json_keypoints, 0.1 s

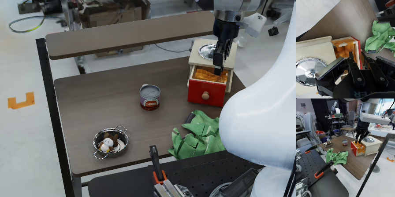R 600 -122 135, -14 10 -98, -81 56 17, 25. Camera -364 319 898, 74 -17 -65, -22 -98 0
{"arm": {"points": [617.3, -134.4, 253.6, 618.7, -134.8, 131.5, 582.3, -109.3, 139.4]}}

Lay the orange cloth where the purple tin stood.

{"arm": {"points": [629.4, -143.6, 245.3, 627.0, -142.0, 123.2, 586.7, -122.7, 132.8]}}
